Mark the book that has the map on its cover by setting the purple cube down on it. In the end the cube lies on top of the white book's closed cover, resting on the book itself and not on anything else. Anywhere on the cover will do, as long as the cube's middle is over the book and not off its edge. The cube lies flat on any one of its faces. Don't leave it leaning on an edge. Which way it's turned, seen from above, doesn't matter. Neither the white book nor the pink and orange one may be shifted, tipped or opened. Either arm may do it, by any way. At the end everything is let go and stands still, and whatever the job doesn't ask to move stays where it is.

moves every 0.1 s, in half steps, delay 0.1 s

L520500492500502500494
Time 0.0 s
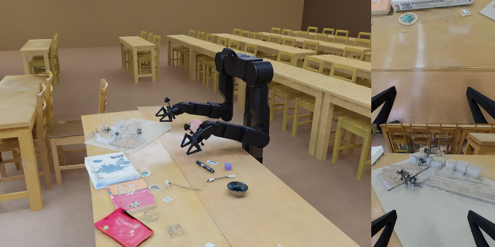C520 R459676763410531469467499594099e570678812 L502684657428565476470501595099e611677681

L541498481500502500494
L579498459498502499489
L605496445496504499493
L621494438494504498490
L621490438494504500494
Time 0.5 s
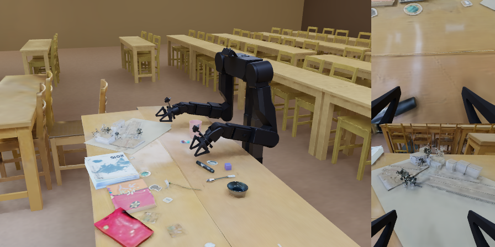C520 R459676763410531469467499594099e570678812 L516685652427566482475499597085e625674677

L620490439496504501490
L622492440496506499494
L623494438494506498491
L623496438495504496494
L605500447497504497490
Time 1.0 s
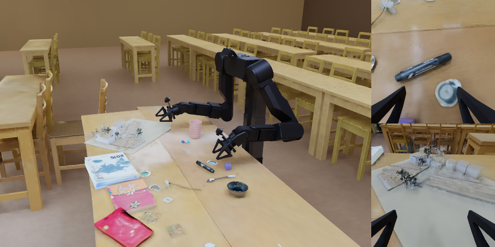C520 R459676763410531469467499594099e570678812 L545684640425565487481498598070e654659670

L587504453495502496494
L562510463498500495500
L546508474
L523504483
L511500487
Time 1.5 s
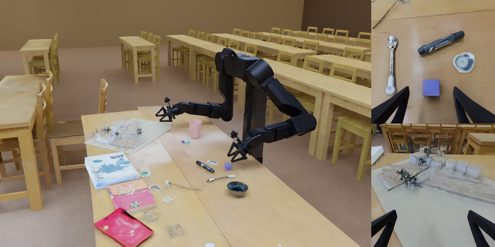C520 R459676763410531469467499594099e570678812 L560684633425565488483500599062e667647669

L505500493
L505498493
L503498492
L503498492
L504500495
L503502497
hold
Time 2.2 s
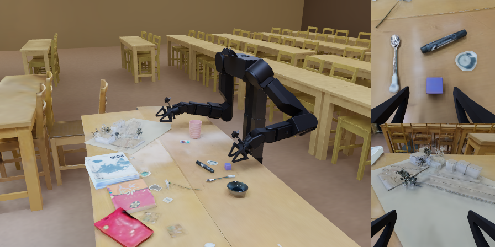C520 R459676763410531469467499594099e570678812 L561684632426566487483500599062e668646669

hold
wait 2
L492514504
L485530507
L482550508
L477556511
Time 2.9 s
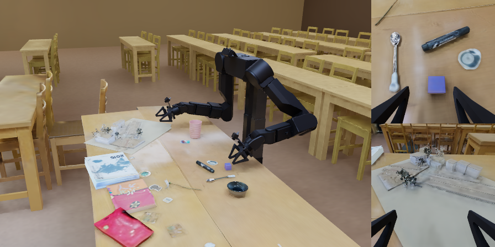C520 R459676763410531469467499594099e570678812 L561687631426566486483502599062e667647668

L485550512
L490538511
L492520510
L490510509
L491506512
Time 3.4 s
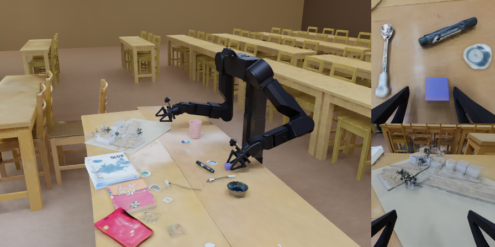C520 R459676763410531469467499594099e570678812 L559695631426566487483501598062e664650669

L491506512
L491506512
L491506512
L495504509502500501460
L499502504500500500460
L497500501500500500460
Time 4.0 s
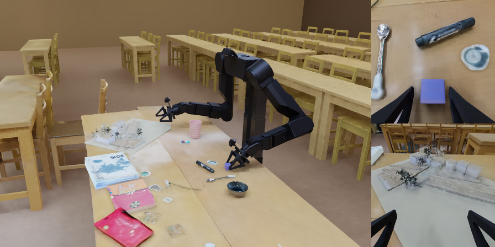C520 R459676763410531469467499594099e570678812 L558695632426566487483500599039e663651669

L499500502500500500472
L499500502500500500472
L499500502500500500472
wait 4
L491478501
L483458500
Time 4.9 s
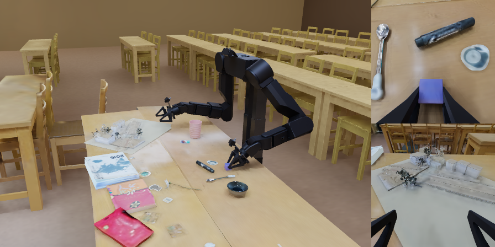C520 R459676763410531469467499594099e570678812 L558695632427567487483500598028e662652669

L442440496
L403426492495500507490
L366428494496502511490
L363442497495502509490
L363462495495498507490
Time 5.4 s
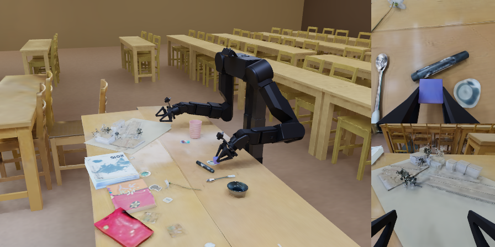C520 R459676763410531469467499594099e570678812 L539685632427566486480500598028e648659664

L366476494497496508490
L368492499502496505490
L371498498503496503490
L369498493
L369504493501496503490
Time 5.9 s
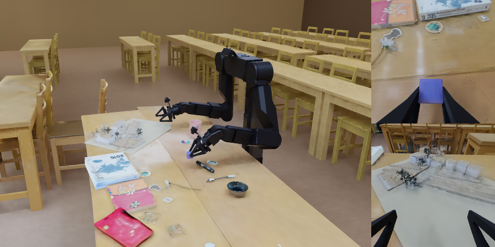C520 R459676763410531469467499594099e570678812 L506678631424562482478502597028e617668658

L369508493501494503490
L372512496504494501490
L372514496504494499490
L371516491502494501490
L370520493
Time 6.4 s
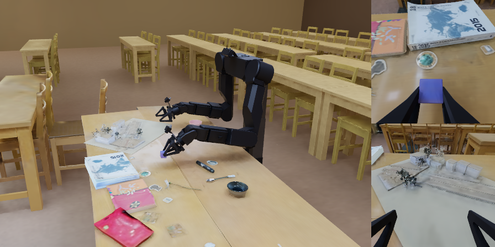C520 R459676763410531469467499594099e570678812 L473677631422558478474502596028e585666658

L372528494503494497490
L374532490503494497490
L374536495504496495490
L400544493503498492490
L424548493503498491490
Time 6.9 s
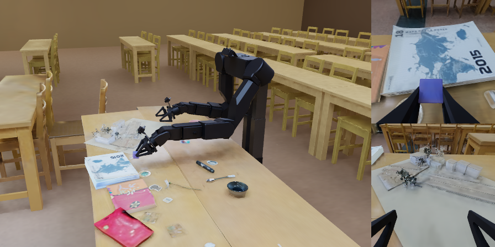C520 R459676763410531469467499594099e570678812 L440678630420555475471501596028e555652658

L458554491503498491490
L477554492504498489490
L494544494503498492490
L501536496503498492490
L505524498
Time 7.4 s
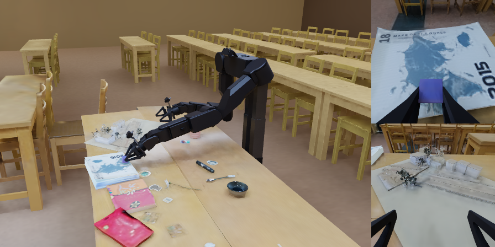C520 R459676763410531469467499594099e570678812 L429684629422557475470501595028e539637658

L505516498
L503504497
L503502497
L501500496
L501502496
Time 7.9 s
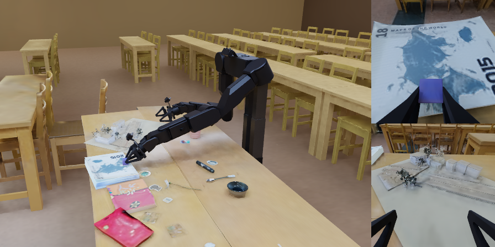C520 R459676763410531469467499594099e570678812 L429687630423558475470501595028e538635658

L501502496
L501500496
L501500496
L501498496
L501498496
L501498496
hold
L501500498502500501527
L500500500502500501527
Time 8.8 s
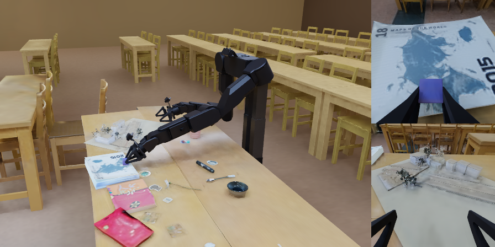C520 R459676763410531469467499594099e570678812 L429687630423559475470501596029e538635658

L501500498500500500525
L501500498500500500506
hold
hold
hold
L509486499500500500516
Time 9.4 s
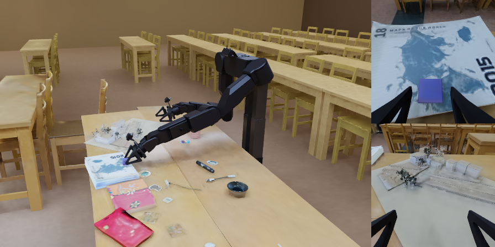C520 R459676763410531469467499594099e570678812 L429687630423559476471501596054e539636658

L518472502500498500516
L528444504498498506510
L542434507
L533428503498500510500
L521432501498500512500
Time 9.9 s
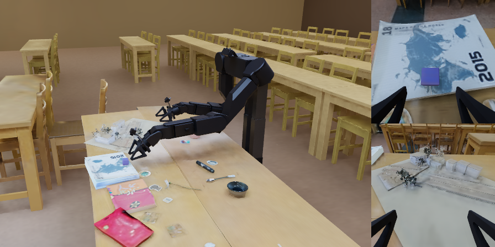C520 R459676763410531469467499594099e570678812 L436680632425561476471502596069e547646659

L513464500500500506500
L507486498
L508506495
L508510495
L509508493
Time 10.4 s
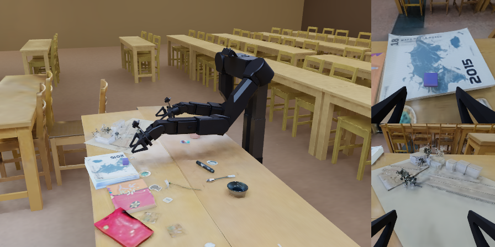C520 R459676763410531469467499594099e570678812 L437672633422558476471502596069e550649659

L506506496
L503502499
hold
hold
hold
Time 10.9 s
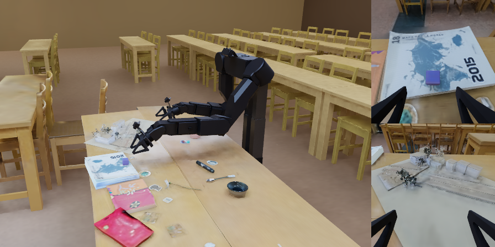C520 R459676763410531469467499594099e570678812 L438673632423558475471501596069e551650659

hold
hold
hold
hold
hold
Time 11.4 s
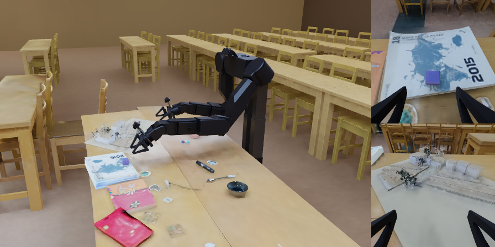C520 R459676763410531469467499594099e570678812 L438673632422558475471501596069e551650659

hold
hold
hold
hold
hold
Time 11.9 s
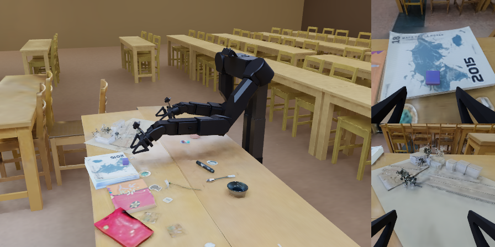C520 R459676763410531469467499594099e570678812 L438673632423558475471501596069e551650659

done
